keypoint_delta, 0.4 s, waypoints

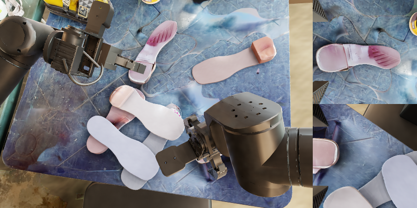R 31 668 80, -7 100 -5, -44 1 90, 108. L -174 619 345, 19 93 32, 89 -3 -45, 108. Camera 703, -13 94 32, 99 14 0

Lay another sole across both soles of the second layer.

R505511496500499506498499495 L513506502493504503492495501
